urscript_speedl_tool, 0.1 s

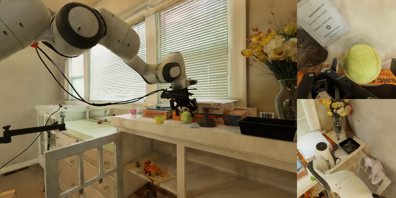R 201 127 797, 22 94 26, -76 0 65, 87. Camera 164, 0 3 100, 100 2 0

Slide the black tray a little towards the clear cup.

speedl(in_tool([-0.012, -0.025, -0.166, 0.00, 0.00, 0.00]), a=5)
rq_move(5)
